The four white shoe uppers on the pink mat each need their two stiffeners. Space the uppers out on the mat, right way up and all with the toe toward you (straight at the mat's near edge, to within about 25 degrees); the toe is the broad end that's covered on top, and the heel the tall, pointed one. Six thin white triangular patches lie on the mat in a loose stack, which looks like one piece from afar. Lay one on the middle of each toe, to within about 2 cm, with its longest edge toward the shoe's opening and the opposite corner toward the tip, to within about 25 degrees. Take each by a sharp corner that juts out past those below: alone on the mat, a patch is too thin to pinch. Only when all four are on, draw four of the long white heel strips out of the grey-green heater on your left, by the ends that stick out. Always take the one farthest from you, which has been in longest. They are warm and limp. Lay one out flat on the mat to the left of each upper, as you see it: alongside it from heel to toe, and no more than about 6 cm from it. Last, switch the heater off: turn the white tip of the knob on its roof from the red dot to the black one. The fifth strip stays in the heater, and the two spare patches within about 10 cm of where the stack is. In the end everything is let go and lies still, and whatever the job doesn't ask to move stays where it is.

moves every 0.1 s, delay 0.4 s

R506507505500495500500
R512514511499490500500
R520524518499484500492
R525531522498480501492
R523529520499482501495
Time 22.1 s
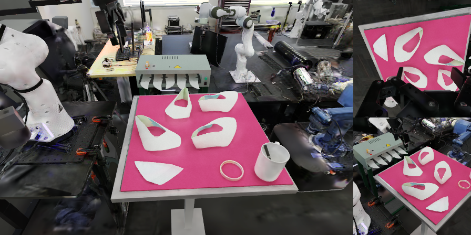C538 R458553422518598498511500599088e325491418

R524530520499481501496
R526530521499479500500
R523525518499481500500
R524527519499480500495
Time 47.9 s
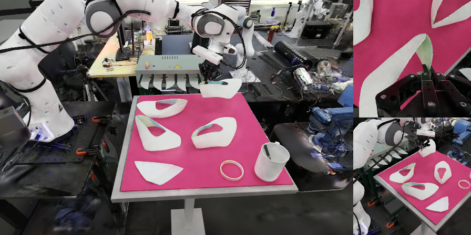C538 R541620470479598499431486571006e441535439

R516502498497528493494
R516502499497528493494
R515503499498528493494
R514503499498528493494
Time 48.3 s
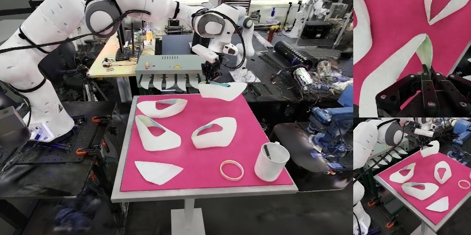C538 R544620468482598498451493587006e441535439

R514504498499528494494
R513504498499528494494
R513504497500529494494
R514504497500529493494
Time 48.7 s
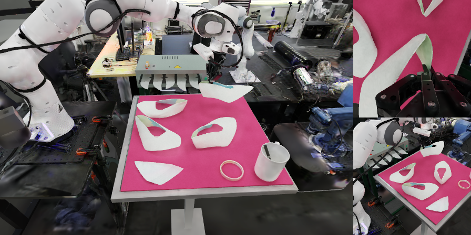C538 R547619467487599497477500597006e441535440

R514503497500529493494
R513503496500528494494
R512503496501528494494
R512503496501528494494
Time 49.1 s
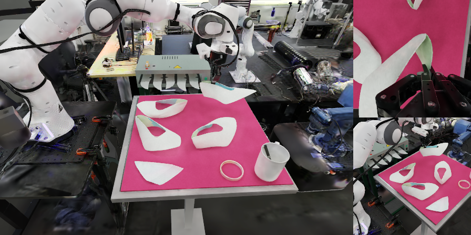C538 R551620466491600498505503600006e441535441

R512504496501529494494
R512504496501529494494
R512504496502529494494
R512503495502529494494
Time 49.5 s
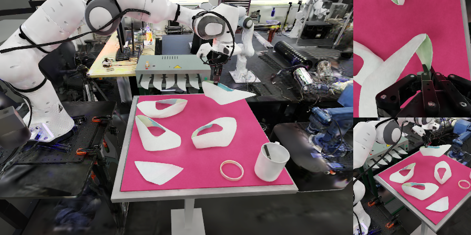C538 R554620465496600498533504594006e441535441

R512503495502529494494
R512503494503529494494
R512503495503528494494
R512503494503528494494
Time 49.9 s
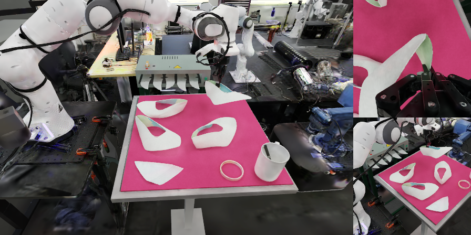C538 R557620464500600498559502581006e441536442

R512503494503529494494
R512503494504529493494
R513502494504529493494
R512502494505529494494
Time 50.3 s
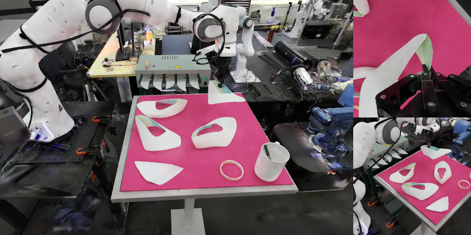C538 R560620463504600498579498561006e441537442

R512502493505529494494
R512502493505528494494
R513502493505528494494
R512502493505528494494
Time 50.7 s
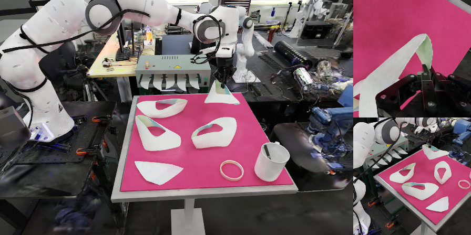C538 R564620463509600498593493537006e441537443

R513502493506529494494
R513502493506529493494
R514502493506529493494
R514501493507528493494
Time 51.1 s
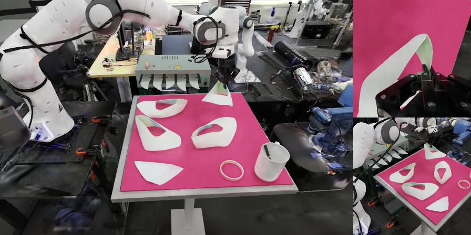C538 R567620461513599498599488509006e441538443

R513501493507528494494
R513501492508528494494
R514501492508529493494
R515500492508529493494
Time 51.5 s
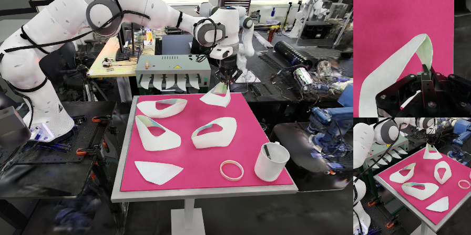C538 R570621460517598498597483481006e441539444

R515500492508529493494
R514500492508528493494
R515500492508528493494
R515500492509528493494
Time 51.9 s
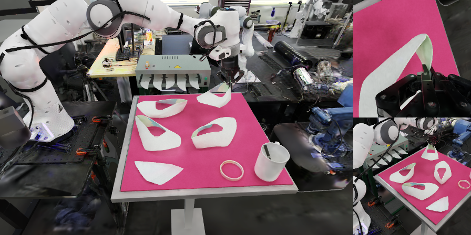C538 R573621459521598498587480454006e441540444

R515500492509528493494
R515514492509525493494
R514527492508522494494
R512531492506517495494
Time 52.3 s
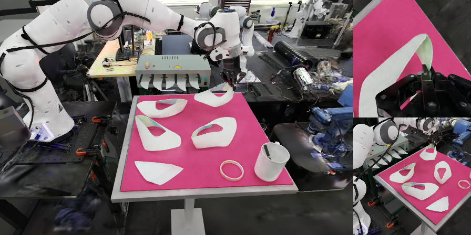C538 R576621458525597498570480431006e441541445

R510533493504511496494
R510528494503507496494
R510522494503504496494
R510516494503503496494
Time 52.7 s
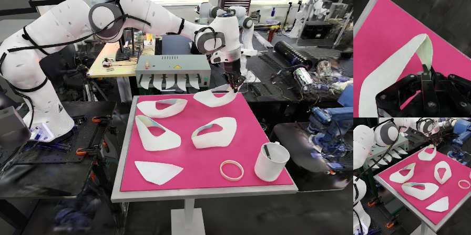C538 R578627458528596498552483416006e442544445

R510512494503502496494
R510509494503502496494e502513501
R510507494503502497494e501513501
R510507494502501497494
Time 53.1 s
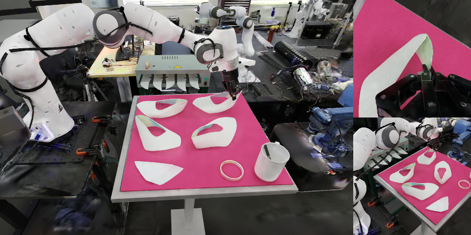C538 R578636458528596497548483414006e443549446

R508507495501500497494
R506508495
R506507495
R505506495
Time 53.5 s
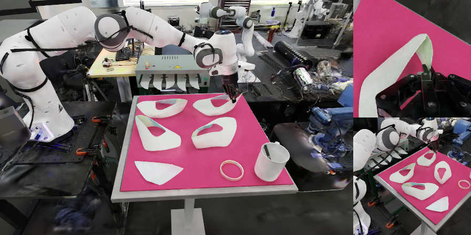C538 R578639457529596498546484413006e443552446

R505506495
R505506495
R505505495
R505505495
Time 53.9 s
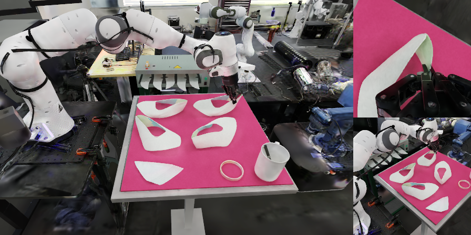C538 R579640457530595497546483413006e443554446

R504505495
R504504495
R504504496
R504504496
R503503496
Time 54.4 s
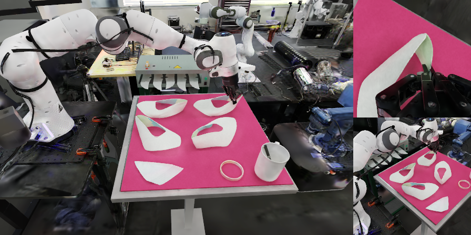C538 R579641457530595498546484413006e443554446

R503503496
R503503496
R503502496
R502502496
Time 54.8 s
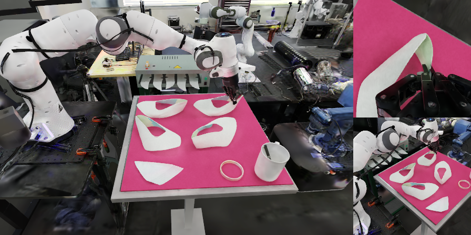C538 R579641457530595499546484413006e443555446

R502501496
R502501496
R502494495500497499494
R502487495500494499494
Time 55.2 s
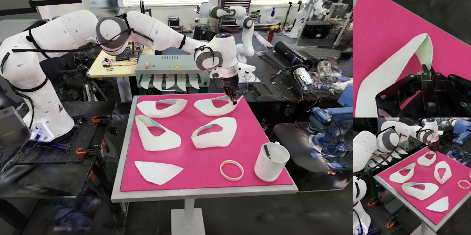C538 R580641457530595499546484413006e443555446

R502490494500494499494
R502494493500494499494
R500498494501496500494
R499501496501496500494
R499502498501496500494
R499502498501497500494
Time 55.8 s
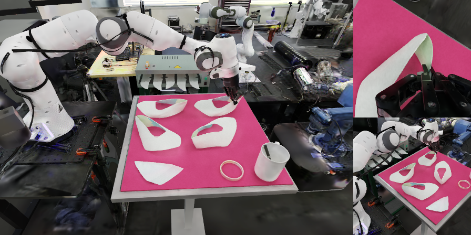C538 R580641456531595499550483415006e443555446

R499501497
R499501497
R499501496
R499501496
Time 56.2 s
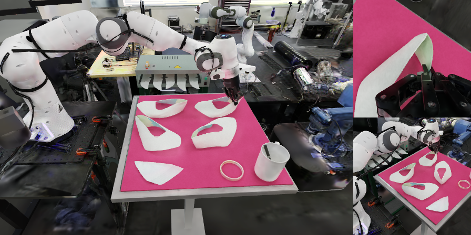C538 R580641456531595500553483417006e444555445

R499501496
R499500496
R499500497
R499500497
R499500497
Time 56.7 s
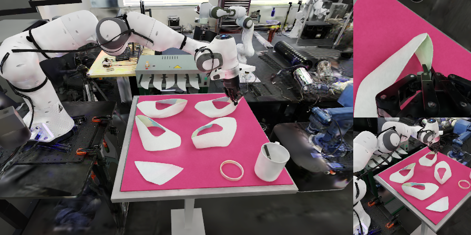C538 R581642456532595501553483417006e444555445

R498500497
R498500497
R498499498
R498499498
R498499498501500501516
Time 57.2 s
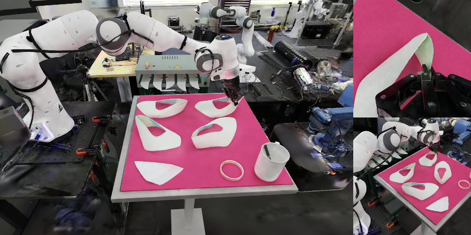C538 R581642456532595501553483417006e444555445

R498499498501500501516
R498499498500500501515
R499496500500500500506
R499494503
R499494504
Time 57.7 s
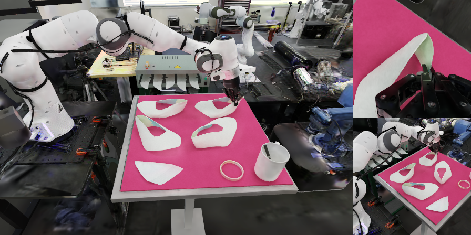C538 R581643455531595501554483417015e444555444

R498495504
R498495503
R498497501
R497498500
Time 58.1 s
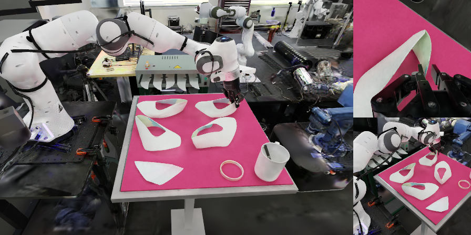C538 R581643454532595502554483417022e444555444

R497500498
R493487498
R490473498
R482453495499499502500
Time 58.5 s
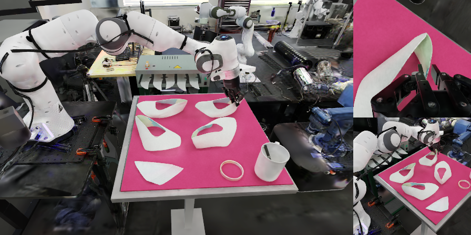C538 R581642456532595502554483417022e444554445

R474438490498498503500
R466451478494496508500
R458471468492495513500
R458490463491494515500
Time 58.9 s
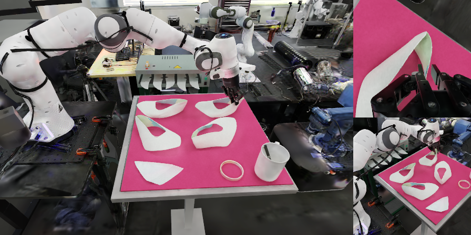C538 R579637456532595502554484417022e442548446

R461502459490493516500
R464505457489492517500
R468503461489493515500
R470501461490493515500
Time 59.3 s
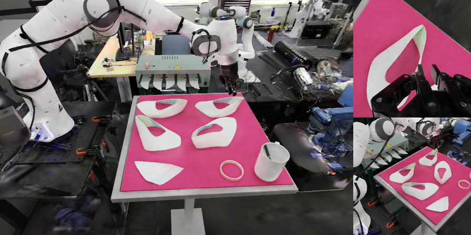C538 R570624451523597499559485421022e438536448

R470499460490492516500
R473498461491492515500
R473497459492492516500
R473497458492492516500
